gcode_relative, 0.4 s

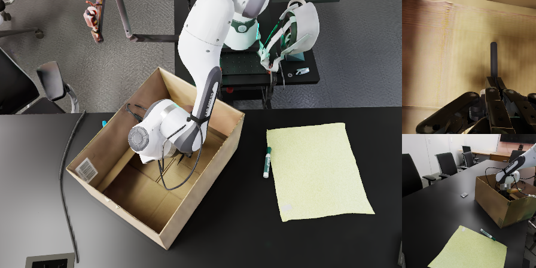R 505 -232 56, -30 32 -90, 48 86 14, 5. Camera 1000 -174 1149, -46 0 -89, 2 100 -1

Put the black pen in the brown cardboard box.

G91 G1 X0.0 Y0.0 Z0.0 A0.0 B0.0 C-0.1 S0.0
